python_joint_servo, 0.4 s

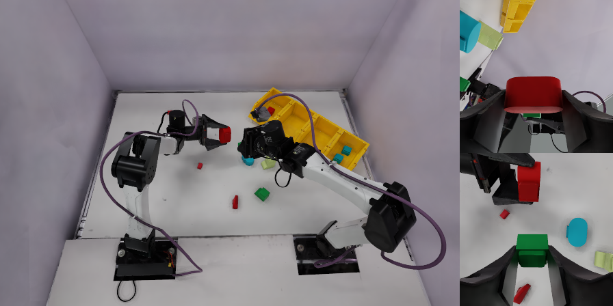R joints 39 79 59 -11 1 22, 311 -33 191, 67 52 -53, 43 -85 -30, 31. L joints -14 120 64 32 63 -101, 400 39 137, 19 -96 -18, 55 -5 83, 63. Camera -159 38 931, 51 -2 -86, -2 -100 1
right.servo_j([0.686, 1.387, 1.028, -0.196, 0.025, 0.387])
right.gripper.move(0.031)
left.servo_j([-0.245, 2.090, 1.121, 0.558, 1.104, -1.762])
left.gripper.move(0.063)

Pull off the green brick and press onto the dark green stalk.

right.servo_j([0.688, 1.437, 1.207, -0.692, -0.039, 0.204])
right.gripper.move(0.000)
left.servo_j([-0.235, 2.121, 1.145, 0.548, 1.104, -1.752])
left.gripper.move(0.022)
